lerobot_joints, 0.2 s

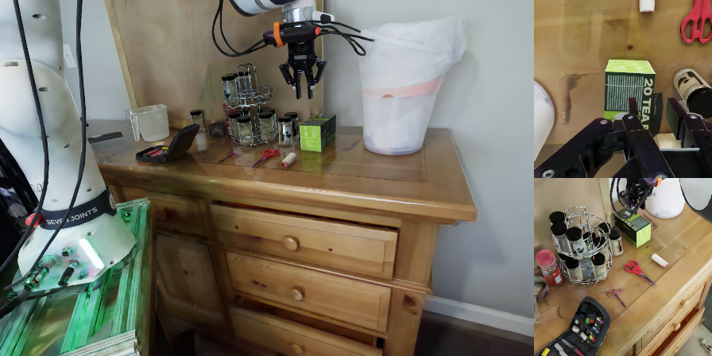R joints 17 14 1 -108 -2 123 -23, 591 192 171, 2 0 -100, -68 73 -2, 31. Camera 219 -593 335, 25 86 -44, 94 -33 -10
{"j1.pos": 17.3, "j2.pos": 14.5, "j3.pos": 1.2, "j4.pos": -107.5, "j5.pos": -2.3, "j6.pos": 123.4, "j7.pos": -22.7, "grip.pos": 36}

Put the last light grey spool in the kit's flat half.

{"j1.pos": 17.6, "j2.pos": 28.3, "j3.pos": 1.3, "j4.pos": -90.4, "j5.pos": -2.2, "j6.pos": 119.1, "j7.pos": -22.3, "grip.pos": 36}
